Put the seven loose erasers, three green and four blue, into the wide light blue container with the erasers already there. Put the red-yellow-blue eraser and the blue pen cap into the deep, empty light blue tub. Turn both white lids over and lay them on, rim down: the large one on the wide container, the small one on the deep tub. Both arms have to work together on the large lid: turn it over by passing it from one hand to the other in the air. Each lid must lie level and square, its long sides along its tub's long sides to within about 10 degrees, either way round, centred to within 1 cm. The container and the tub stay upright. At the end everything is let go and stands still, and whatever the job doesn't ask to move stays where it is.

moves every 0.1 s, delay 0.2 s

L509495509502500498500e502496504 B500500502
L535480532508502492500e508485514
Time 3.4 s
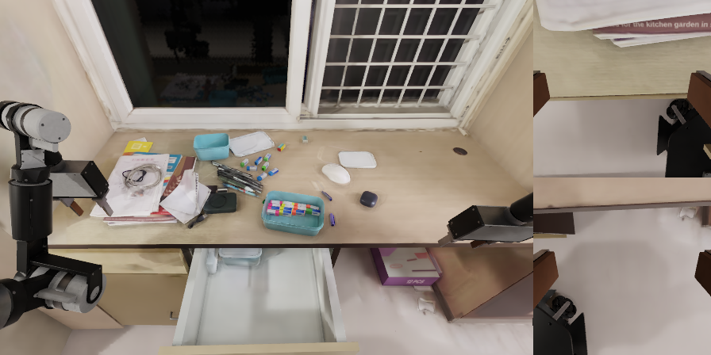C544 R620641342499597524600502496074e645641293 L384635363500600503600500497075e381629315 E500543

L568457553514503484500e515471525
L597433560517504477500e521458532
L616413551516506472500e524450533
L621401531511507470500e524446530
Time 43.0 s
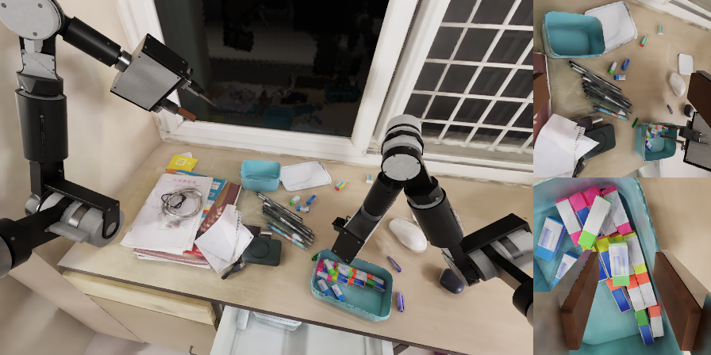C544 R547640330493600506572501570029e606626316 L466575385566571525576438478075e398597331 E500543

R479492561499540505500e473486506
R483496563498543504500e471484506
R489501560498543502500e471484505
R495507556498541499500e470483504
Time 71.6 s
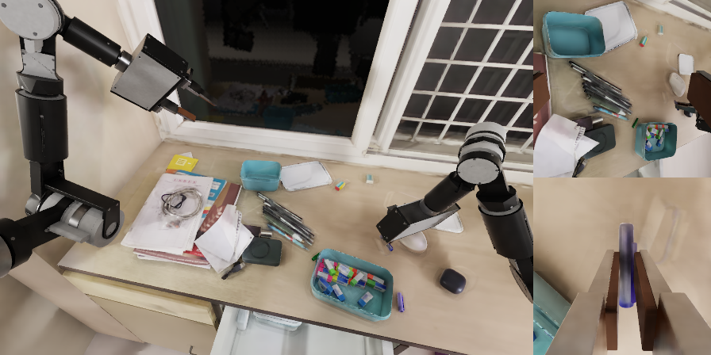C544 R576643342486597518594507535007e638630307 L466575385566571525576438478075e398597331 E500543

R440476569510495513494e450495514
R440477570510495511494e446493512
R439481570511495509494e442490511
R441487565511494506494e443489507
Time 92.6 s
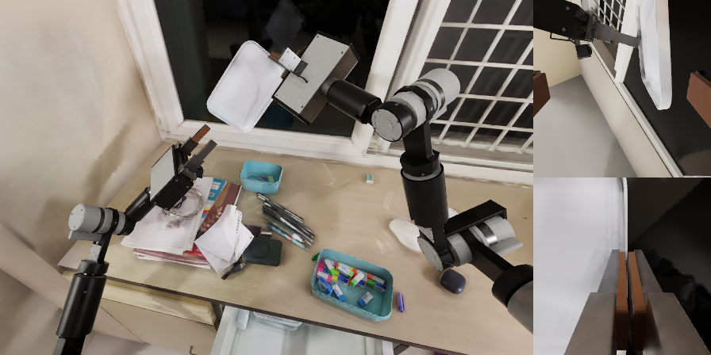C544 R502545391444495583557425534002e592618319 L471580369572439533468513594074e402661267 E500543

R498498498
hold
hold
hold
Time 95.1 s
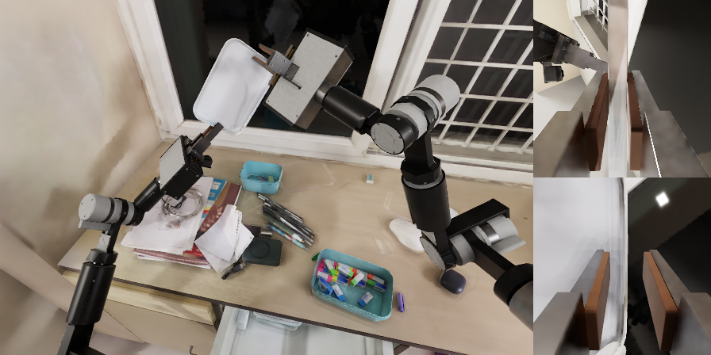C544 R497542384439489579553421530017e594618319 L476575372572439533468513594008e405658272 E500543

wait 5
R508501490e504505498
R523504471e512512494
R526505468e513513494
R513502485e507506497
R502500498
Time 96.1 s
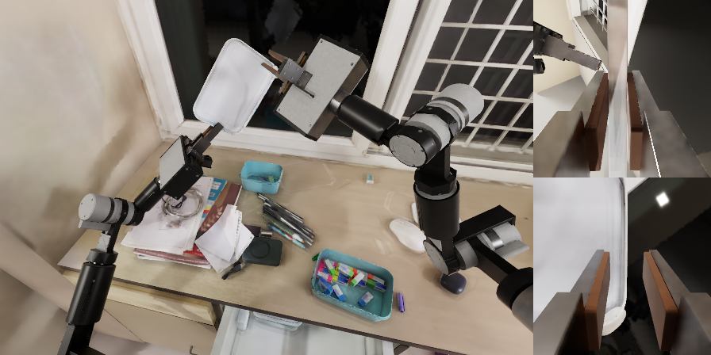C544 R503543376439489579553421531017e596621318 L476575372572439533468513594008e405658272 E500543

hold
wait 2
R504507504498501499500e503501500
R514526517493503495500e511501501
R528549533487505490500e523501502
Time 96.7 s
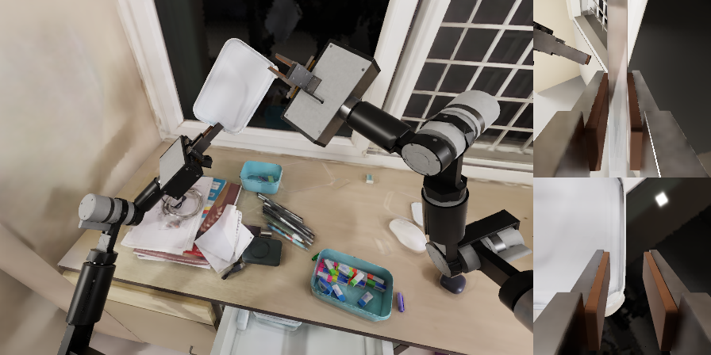C544 R505544374439490579553421531017e598622318 L476575372572439533468513594008e405658272 E500543

R546570543481507485500e534501502
R564586543476509482500e542500501
R580594535472509481500e549500499
R595597522469509480500e554498496
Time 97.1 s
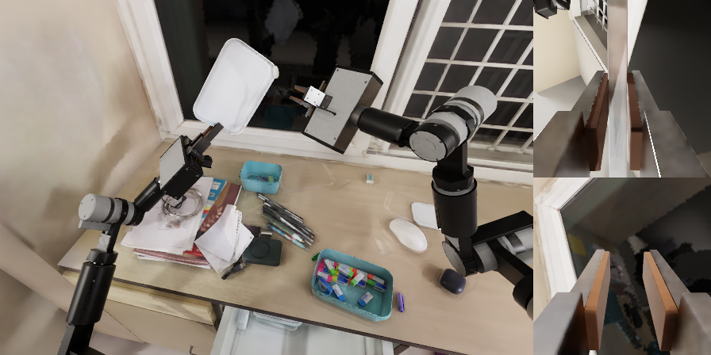C544 R521569388447520583542422546018e609622318 L476575372572439533468513594008e405658272 E500543

R608594505467508481500e558497492
R614584487466507483500e559496488
R613570471465506486500e557494485
R606553458467504490500e553493483
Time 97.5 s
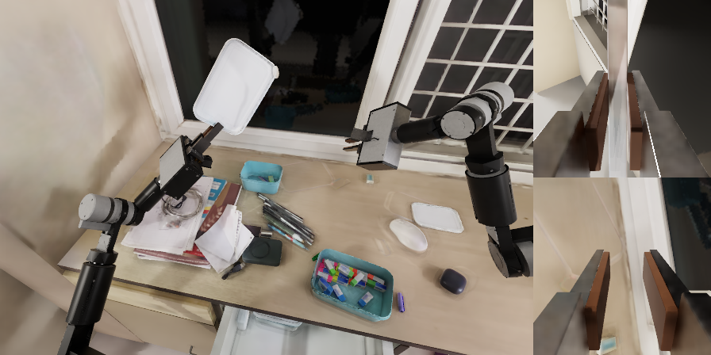C544 R564612394470570564528442576018e633622315 L476575372572439533468513594008e405658272 E500543

R596537451470503493500e549493481
R580523449473502495500e542492482
R564512454478501497500e534492484
R545505467486500499500e524495487
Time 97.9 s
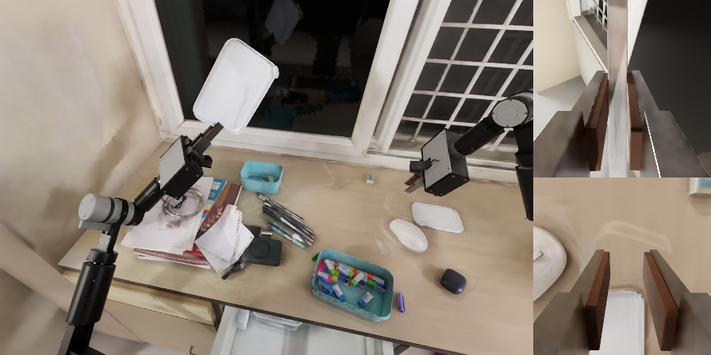C544 R607633374485596523527481595018e654619308 L476575372572439533468513594008e405658272 E500543

R525502481492500500500e514497492
R509501493497500500500e505499497
hold
hold
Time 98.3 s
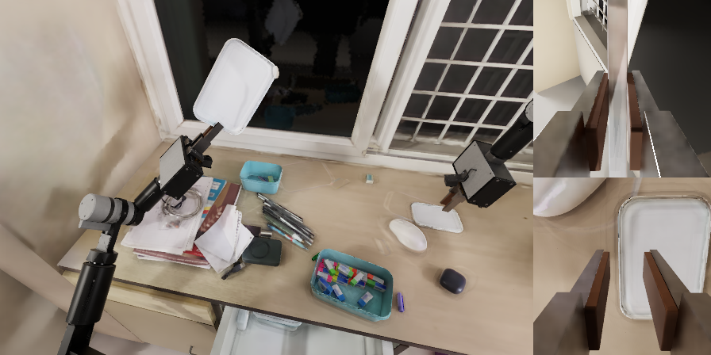C544 R623636361486599504527499596018e663617304 L476575372572439533468513594008e405658272 E500543

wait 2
L504501498502500502493e499500501
L516504492506499507493e499499503
L532509485512498512493e498498506
L545514477519498517493e497497510
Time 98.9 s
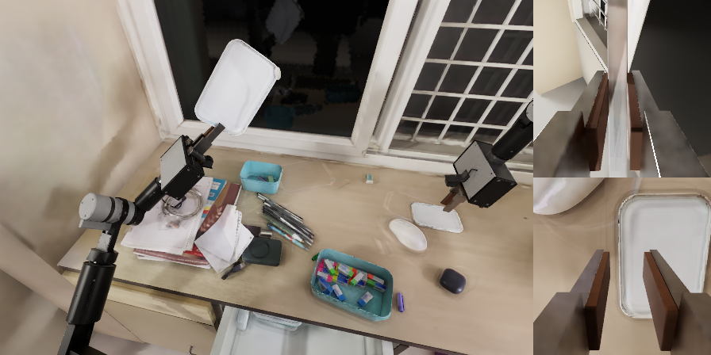C544 R624636361486599504527499596018e663617304 L478576371574440532467510594008e405658273 E500543

L553521471525498521493e496496513
L558528465530499524493e495495514
L559535460534500525493e495494515
L556541457537501525493e495494515
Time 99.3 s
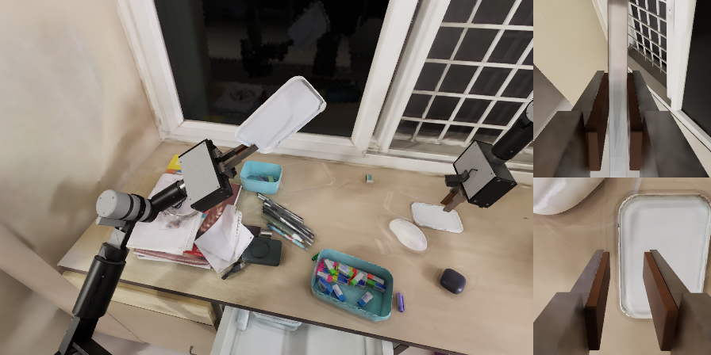C544 R624636361486599504527499596018e663617304 L499584360588455517467469589008e403657277 E500543

L550547456539503524493e495494515
L541550458539505521493e496493515
L534552461539507520493e496493514
L525550466537508518493e497493514
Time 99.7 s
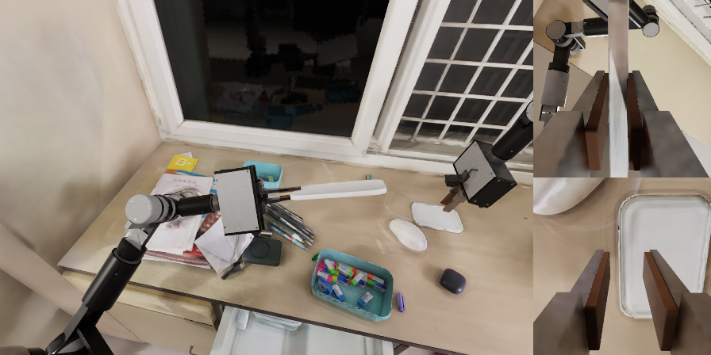C544 R624636361486599504527499596018e663617304 L522603341599487497491417555008e402654284 E500543

L518544472532508515493e497494511
L512536479526507512493e498495509
L507527485519506508493e498496506
L503516491511504504493e499498503
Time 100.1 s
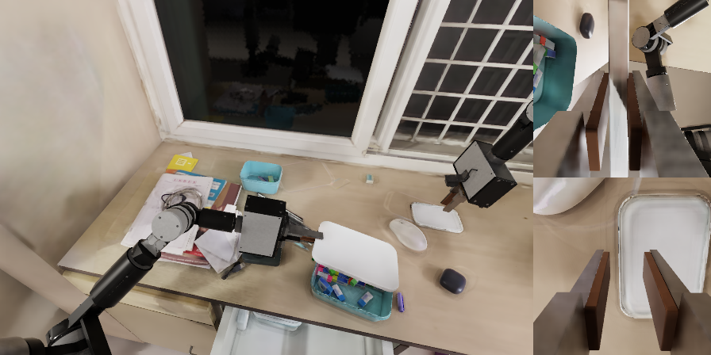C544 R624636361486599504527499596018e663617304 L532623327598517486518402505008e400651289 E500543

L501506497504501502493e499499501
hold
hold
hold
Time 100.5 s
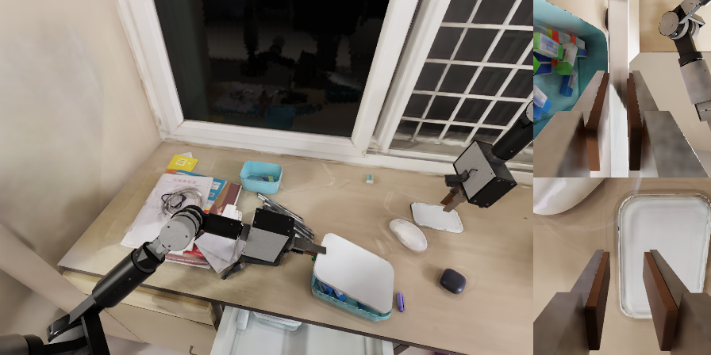C544 R624636361486599504527499596018e663617304 L534629324596525485524403490008e400651290 E500543

hold
L501506500
L502512500
L501509499
L500505499500500500507
L500505500
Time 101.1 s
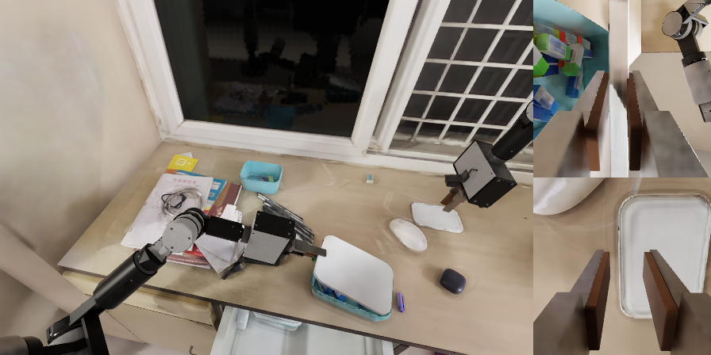C544 R624636361486599504527499596018e663617304 L534632324596525485524403490008e400651290 E500543

L500505500501500502514
L500505500502500504513
L501505500504500509516
L501506499507500515511
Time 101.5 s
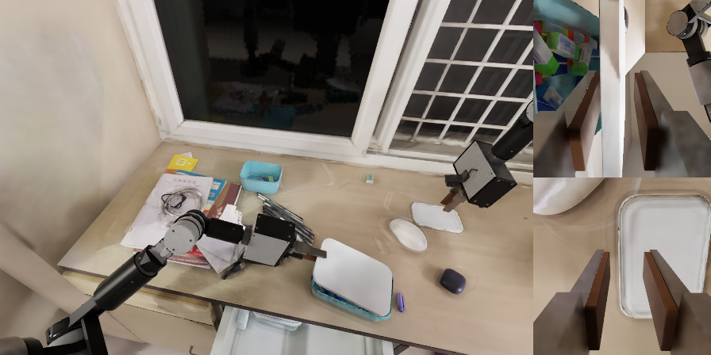C544 R624636361486599504527499596018e663617304 L534634324595527485526404489019e400651290 E500543

L503504499508500516514
L504504499508501516511
L497501502504500508500
L490499505e501503496
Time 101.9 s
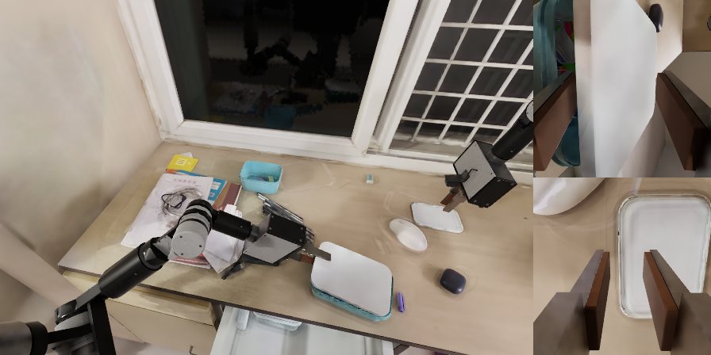C544 R624636361486599504527499596018e663617304 L535637323587549489546413480042e403646297 E500543

L487501506e499506493
L491500504
L497504502
L500508501
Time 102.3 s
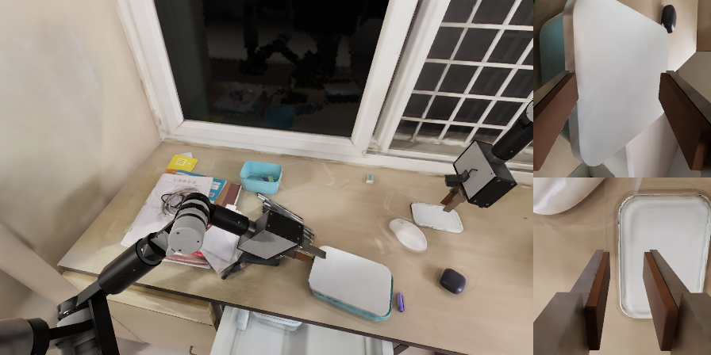C544 R624636361486599504527499596018e663617304 L531637325585552490549416478043e403645298 E500543

L505505498
L511502495
L509500496e512502495
L504500497e509502495
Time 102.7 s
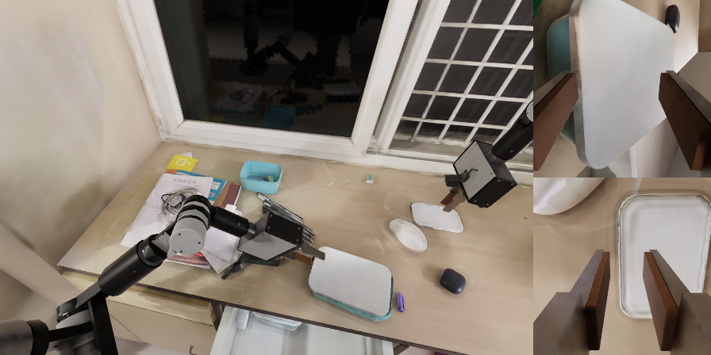C544 R624636361486599504527499596018e663617304 L532639325585552490549416478043e404645297 E500543

L504500498
L499498500
L495495502
L495475503500500500530
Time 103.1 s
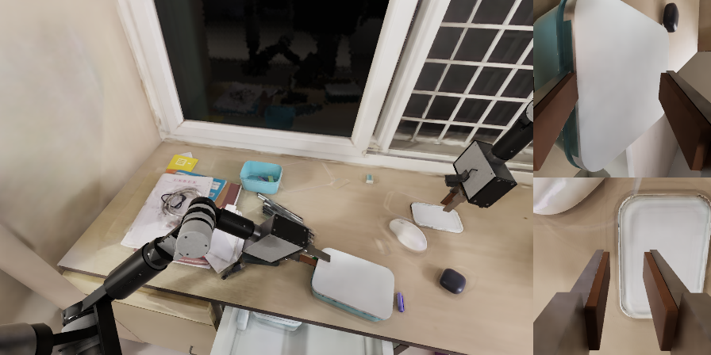C544 R624636361486599504527499596018e663617304 L534639324585552490549416478043e407645297 E500543

L496456502500500500530
L497449502501500500510
L497449502
L498470502
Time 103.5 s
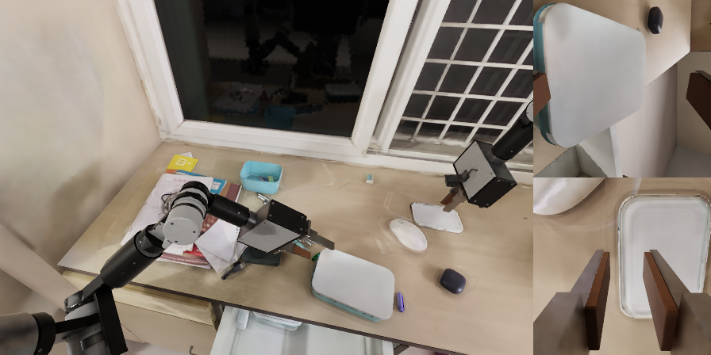C544 R624636361486599504527499596018e663617304 L532627325585552490550416478074e408641301 E500543

L500493501e497493507
Le496497504
hold
hold
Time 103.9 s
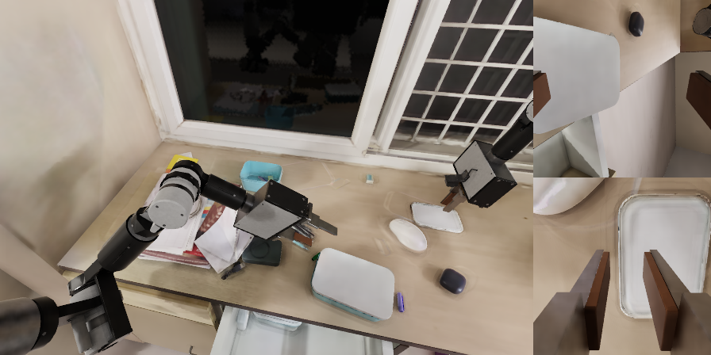C544 R624636361486599504527499596018e663617303 L531616325585552490549416478074e409635307 E500543

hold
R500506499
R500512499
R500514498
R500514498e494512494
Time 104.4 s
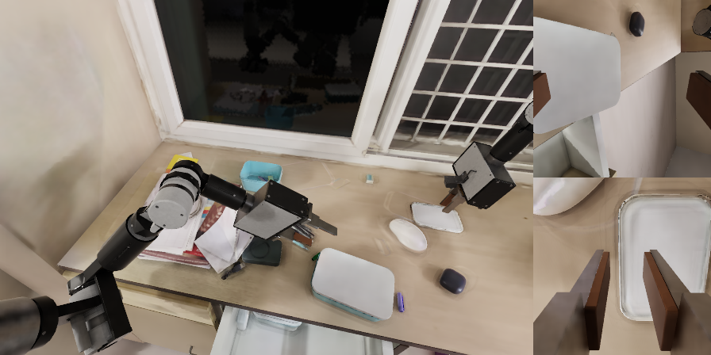C544 R624638361486599505527499596018e663618303 L531616325585552490549416478074e409635307 E500543

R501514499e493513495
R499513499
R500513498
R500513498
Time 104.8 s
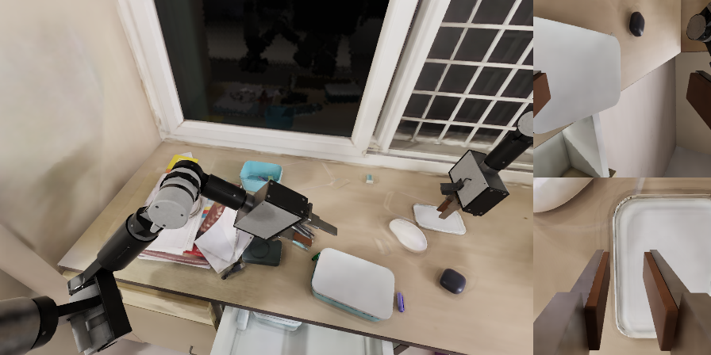C544 R624644361486599505527499596018e662622300 L531616325585552490549416478074e409635307 E500543

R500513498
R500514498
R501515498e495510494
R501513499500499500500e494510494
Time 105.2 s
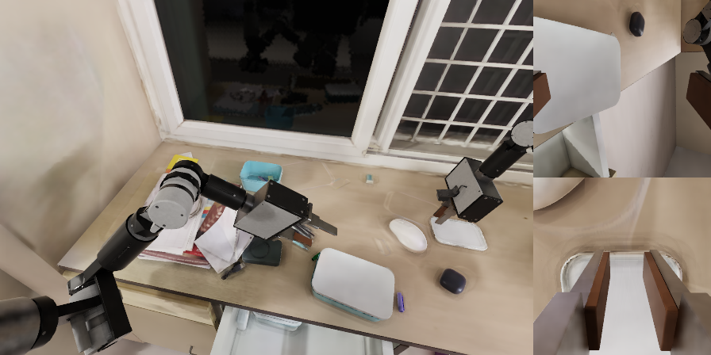C544 R624649360486599505527499596018e662625297 L531616325585552490549416478074e409635307 E500543

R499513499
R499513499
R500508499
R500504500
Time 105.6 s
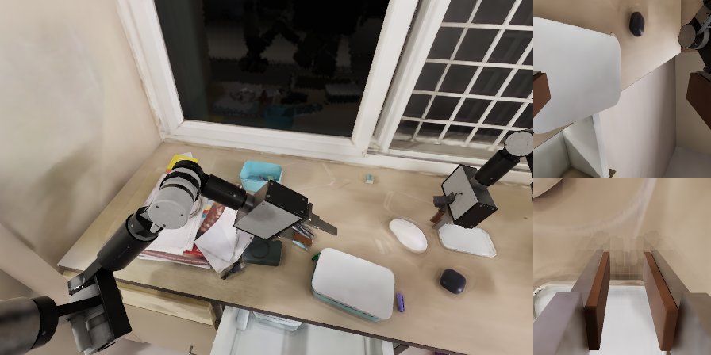C544 R624655360486599505526499597018e661629294 L531616325585552490549416478074e409635307 E500543

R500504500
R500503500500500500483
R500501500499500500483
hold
